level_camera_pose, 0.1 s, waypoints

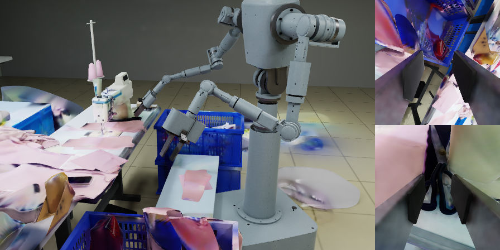R -339 732 2224, -66 74 -11, -17 0 99, 36. L -77 583 1255, -49 85 -20, -78 -53 -32, 39. Base. Head -30 52. Camera 1088, 0 34 94, 100 0 0
R415683806434574489483500599036 L481646564451585480422447468039 B500500500 E500500

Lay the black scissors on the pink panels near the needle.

R415683806434574489483500599035 L481646564450584479422446468040 E504500
